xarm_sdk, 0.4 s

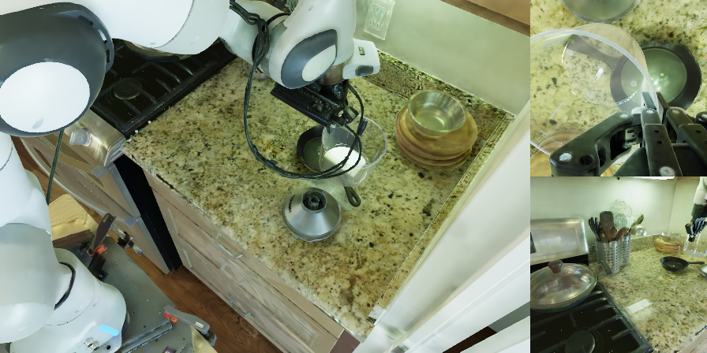R 593 -130 179, 12 -7 -99, 4 100 -7, 6. Camera 60 -422 852, 42 38 -83, 67 -74 0
arm.set_servo_cartesian([593.0, -130.1, 179.4, -176.1, 7.1, 178.5])
arm.set_gripper_position(57)

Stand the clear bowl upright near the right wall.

arm.set_servo_cartesian([631.1, -241.3, 160.9, -175.5, 6.3, 179.7])
arm.set_gripper_position(0)
